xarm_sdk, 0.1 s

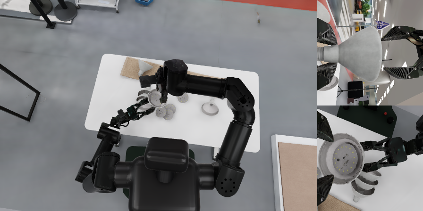R 414 23 312, -8 15 -98, 96 26 -4, 65. L 405 54 210, 44 -89 13, -89 -45 -6, 33. Camera 13 33 1354, 31 -1 -95, 2 -100 1
right.set_servo_cartesian([413.6, 23.4, 312.2, -177.6, -9.8, 104.7])
right.set_gripper_position(579)
left.set_servo_cartesian([404.7, 53.9, 210.3, -25.6, -81.5, 142.4])
left.set_gripper_position(293)

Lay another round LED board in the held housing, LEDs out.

right.set_servo_cartesian([414.6, 16.3, 323.2, -179.0, -17.0, 103.8])
right.set_gripper_position(401)
left.set_servo_cartesian([404.7, 54.1, 210.4, -26.3, -81.4, 143.1])
left.set_gripper_position(0)
